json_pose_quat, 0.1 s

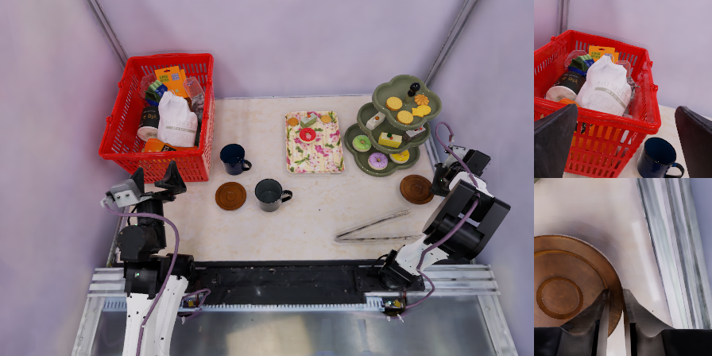R 283 -504 53, 54 -18 -82, -30 -96 2, 12. L 206 323 345, 94 15 31, 7 -97 25, 86. Camera -170 27 954, 49 3 -87, 0 -100 -4
{"right": {"position": [0.283, -0.504, 0.053], "rotation": [0.053, 0.944, -0.140, 0.295], "gripper": 0.012}, "left": {"position": [0.206, 0.323, 0.345], "rotation": [0.041, 0.573, 0.123, 0.809], "gripper": 0.086}}

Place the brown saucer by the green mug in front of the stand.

{"right": {"position": [0.278, -0.502, 0.026], "rotation": [0.038, 0.946, -0.141, 0.290], "gripper": 0.000}}
